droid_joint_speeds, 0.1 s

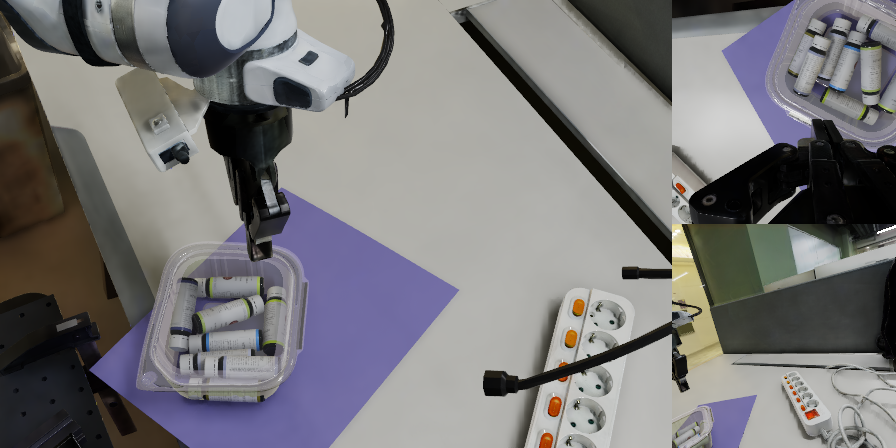R joints 55 -4 -29 -149 -15 132 42, 354 139 183, -11 -25 -96, 8 96 -26, 0. Camera 185 -363 864, 28 56 -78, 90 -45 0

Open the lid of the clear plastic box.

[0.01, -0.09, 0.11, -0.02, 0.09, -0.20, 0.21, 1.00]
